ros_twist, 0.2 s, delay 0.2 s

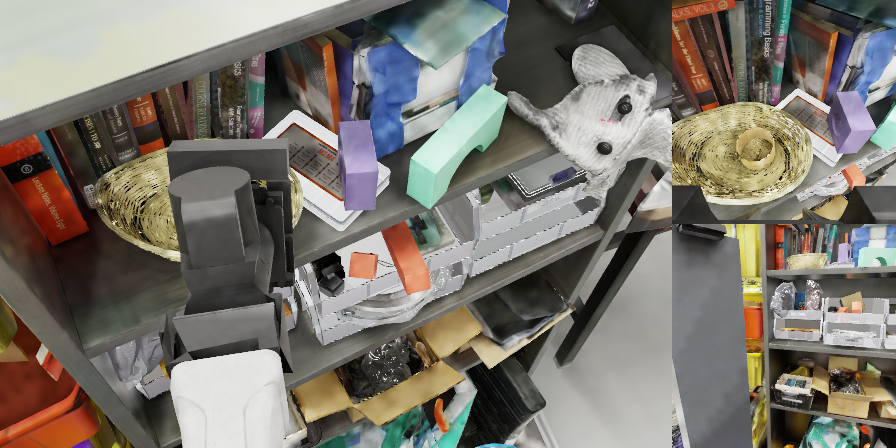R 495 123 518, 84 11 -54, 14 -99 0, 36. Camera 146 0 1134, 53 6 -85, 11 -99 0

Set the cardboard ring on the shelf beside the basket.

twist: {linear: {x: 0.072, y: 0.018, z: -0.043}, angular: {x: -0.02, y: 0.06, z: 0.02}}
gripper: {position: 0.034}
